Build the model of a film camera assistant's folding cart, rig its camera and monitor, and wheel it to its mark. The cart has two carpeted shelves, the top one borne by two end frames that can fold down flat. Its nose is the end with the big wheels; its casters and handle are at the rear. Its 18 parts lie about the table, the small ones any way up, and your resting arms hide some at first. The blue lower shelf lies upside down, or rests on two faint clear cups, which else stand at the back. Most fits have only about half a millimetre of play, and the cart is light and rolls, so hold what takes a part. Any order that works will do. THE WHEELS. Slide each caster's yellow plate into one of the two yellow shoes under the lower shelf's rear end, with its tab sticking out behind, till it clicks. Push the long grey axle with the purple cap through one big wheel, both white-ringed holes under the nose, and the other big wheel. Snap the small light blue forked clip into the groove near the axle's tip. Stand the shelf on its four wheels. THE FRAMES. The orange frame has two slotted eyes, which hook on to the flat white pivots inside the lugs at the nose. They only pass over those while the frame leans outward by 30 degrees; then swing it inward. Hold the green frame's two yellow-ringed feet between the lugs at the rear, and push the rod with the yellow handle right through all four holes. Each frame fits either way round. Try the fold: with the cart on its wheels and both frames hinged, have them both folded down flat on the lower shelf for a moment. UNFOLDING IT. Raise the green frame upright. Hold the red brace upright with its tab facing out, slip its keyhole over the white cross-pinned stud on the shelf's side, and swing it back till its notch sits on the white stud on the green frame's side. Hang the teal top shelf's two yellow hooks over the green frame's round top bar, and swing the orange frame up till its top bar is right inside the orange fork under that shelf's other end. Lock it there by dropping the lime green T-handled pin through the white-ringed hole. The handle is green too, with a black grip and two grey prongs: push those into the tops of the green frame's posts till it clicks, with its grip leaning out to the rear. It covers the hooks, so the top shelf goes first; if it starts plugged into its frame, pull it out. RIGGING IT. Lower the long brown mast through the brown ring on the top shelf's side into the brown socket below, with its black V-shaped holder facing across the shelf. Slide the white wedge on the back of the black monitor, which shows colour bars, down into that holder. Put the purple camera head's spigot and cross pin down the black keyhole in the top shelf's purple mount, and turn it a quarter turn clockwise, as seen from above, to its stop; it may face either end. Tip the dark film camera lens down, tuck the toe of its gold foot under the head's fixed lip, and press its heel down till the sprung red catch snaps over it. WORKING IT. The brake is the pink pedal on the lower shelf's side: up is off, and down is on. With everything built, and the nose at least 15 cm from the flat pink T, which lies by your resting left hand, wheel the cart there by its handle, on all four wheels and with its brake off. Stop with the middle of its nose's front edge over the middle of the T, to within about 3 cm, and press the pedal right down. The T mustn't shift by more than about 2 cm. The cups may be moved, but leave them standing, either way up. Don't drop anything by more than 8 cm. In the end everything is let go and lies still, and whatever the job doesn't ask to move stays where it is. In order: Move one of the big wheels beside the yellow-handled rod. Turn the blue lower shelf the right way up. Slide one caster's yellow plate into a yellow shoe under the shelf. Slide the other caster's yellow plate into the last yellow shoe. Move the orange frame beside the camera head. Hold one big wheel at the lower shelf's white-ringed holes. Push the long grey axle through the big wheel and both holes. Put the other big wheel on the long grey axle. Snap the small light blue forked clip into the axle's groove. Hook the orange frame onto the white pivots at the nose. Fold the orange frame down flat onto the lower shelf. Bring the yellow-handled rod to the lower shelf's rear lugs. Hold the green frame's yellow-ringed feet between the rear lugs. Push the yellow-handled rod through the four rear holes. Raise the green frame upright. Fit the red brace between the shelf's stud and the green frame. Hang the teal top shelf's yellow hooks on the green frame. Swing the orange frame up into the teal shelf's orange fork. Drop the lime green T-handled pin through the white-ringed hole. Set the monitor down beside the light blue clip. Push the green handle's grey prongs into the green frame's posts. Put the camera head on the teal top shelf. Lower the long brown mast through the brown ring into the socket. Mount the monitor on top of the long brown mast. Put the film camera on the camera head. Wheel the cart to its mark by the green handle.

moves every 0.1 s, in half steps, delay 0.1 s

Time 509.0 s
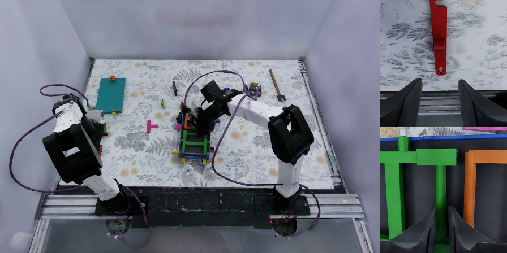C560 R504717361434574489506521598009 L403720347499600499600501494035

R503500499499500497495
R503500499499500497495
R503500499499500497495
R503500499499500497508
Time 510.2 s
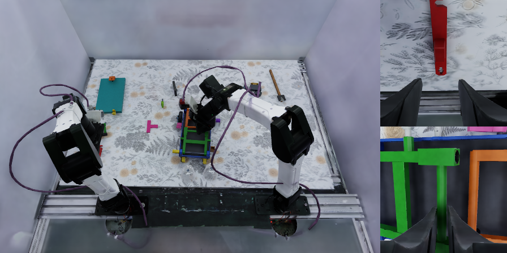C560 R505710361439578491509518598009 L403720347499600499600501494035

R488414497554506506500
R487422499560508508500
R486430507563508510500
R484436511565510511500
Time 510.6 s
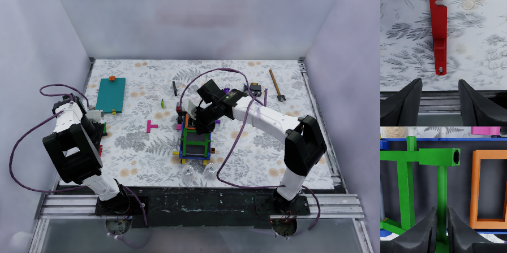C560 R505703356441581508507496600009 L403720347499600499600501494035

R484436513568508510500
R482440507568508510500
R483444504568508510500
R484448502568508510500
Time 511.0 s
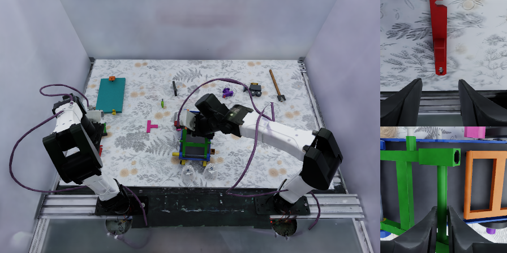C560 R504700352443577529507469595009 L403720347499600499600501494035

R484450502566506509500
R484452511552506510500
R486454512547504512500
R486456512541504511500
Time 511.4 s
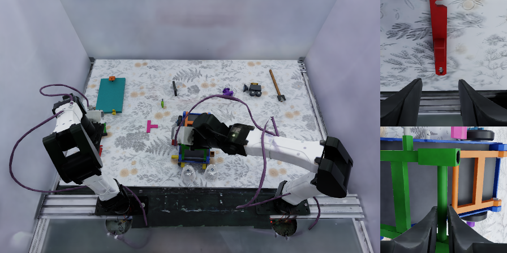C560 R504699349445570546505448585009 L403720347499600499600501494035

R487456505540502513500
R485454500538502512500
R485458500536502513500
R486460503529502513500
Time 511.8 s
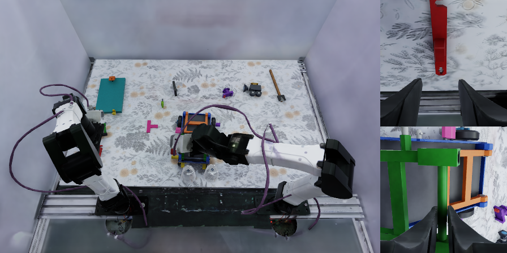C560 R503698348446563556504435576009 L403720347499600499600501494035

R488462503527500514500
R487464501525500513500
R487464501520498515500
R486466503513498514500
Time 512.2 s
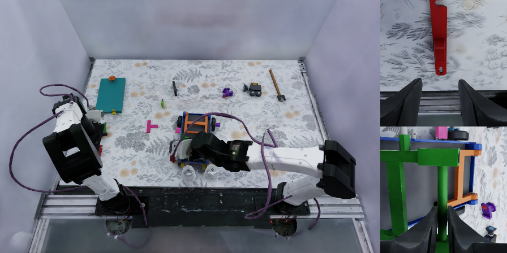C560 R503697347447557562504428569009 L403720347499600499600501494035

R487468505509498515500
R487468505507498514500
R487468505507498514500
R487468505507498514500
R487468505507498514500
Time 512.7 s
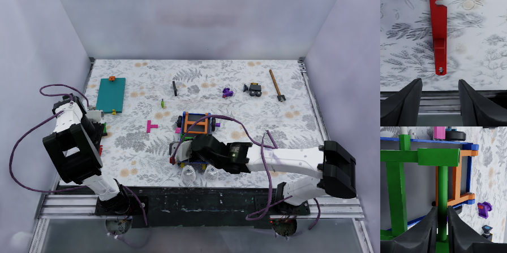C560 R503697347446556563504427568009 L403720347499600499600501494035

R487470505505498513500
R487472505505500513500
R487474505503500512500
R488476503503500512500
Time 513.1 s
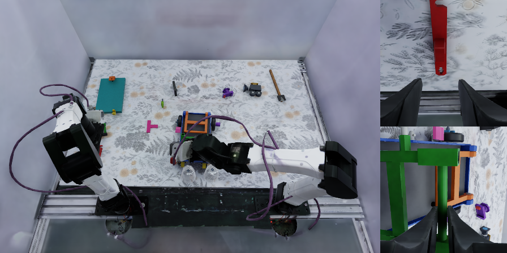C560 R503696347445555563504426567009 L403720347499600499600501494035

R489480504502500510500
R492488503501500507500
R497494501
hold
